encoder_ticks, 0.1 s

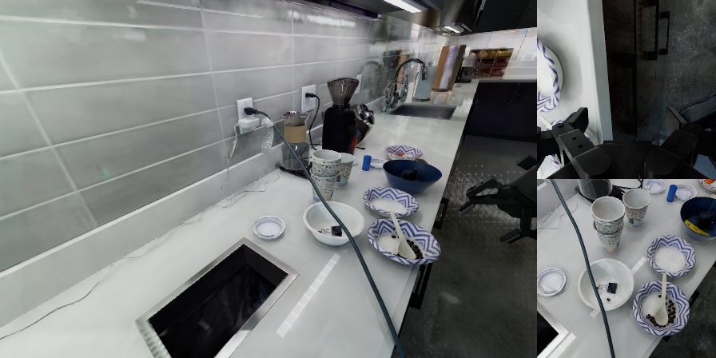R joints -213 -85 124 -129 -65 9, 497 -37 62, 21 36 -91, -62 -67 -41, 85. Camera 94 433 426, 88 5 -48, 2 -100 -6
-371,1082,3461,584,1304,2147,85

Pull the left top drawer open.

-411,1228,3567,331,1427,2099,85
